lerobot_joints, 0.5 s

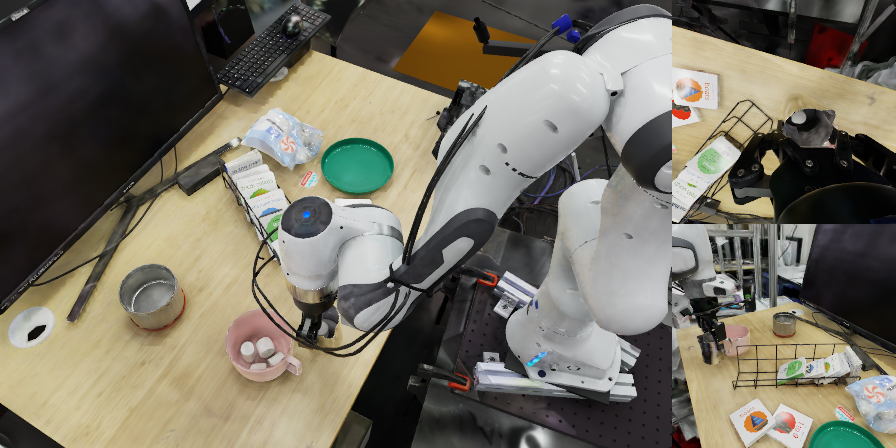R joints 23 0 0 -146 0 145 16, 415 175 110, -2 -1 -100, -11 99 -1, 72. Camera 234 560 1030, 21 -54 -82, -93 -36 1
{"j1.pos": 22.8, "j2.pos": -0.3, "j3.pos": 0.3, "j4.pos": -145.6, "j5.pos": -0.1, "j6.pos": 145.4, "j7.pos": 15.6, "grip.pos": 82}

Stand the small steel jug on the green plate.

{"j1.pos": 22.8, "j2.pos": -10.5, "j3.pos": 0.0, "j4.pos": -143.1, "j5.pos": 0.6, "j6.pos": 133.8, "j7.pos": 15.4, "grip.pos": 69}
